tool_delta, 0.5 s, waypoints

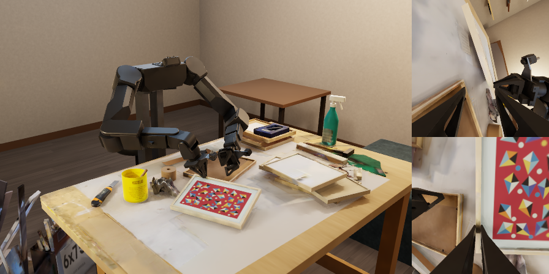R -8 726 1523, 41 91 9, -43 28 -86, 9. L 87 732 1596, -23 28 -93, -43 -89 -16, 55. Camera 806, 0 34 94, 100 0 0

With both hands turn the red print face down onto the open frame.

R500500500500500500491 L510518533508507465502
